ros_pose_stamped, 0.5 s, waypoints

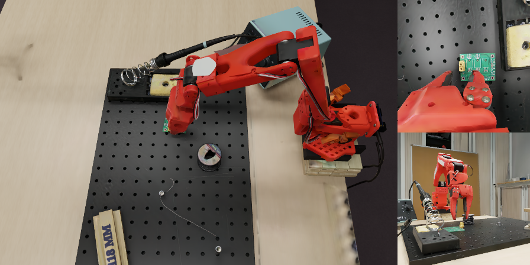R 262 -10 40, 25 -1 -97, -10 -99 -2, 26. Camera 192 279 573, 4 -45 -89, -100 -6 -2
pose: {position: {x: 0.2618, y: -0.0101, z: 0.0402}, orientation: {x: -0.991, y: 0.051, z: -0.126, w: 0.002}}
gripper: {position: 0.0259}

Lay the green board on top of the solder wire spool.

pose: {position: {x: 0.2648, y: -0.0164, z: 0.0157}, orientation: {x: -0.990, y: 0.062, z: -0.125, w: 0.001}}
gripper: {position: 0.0192}
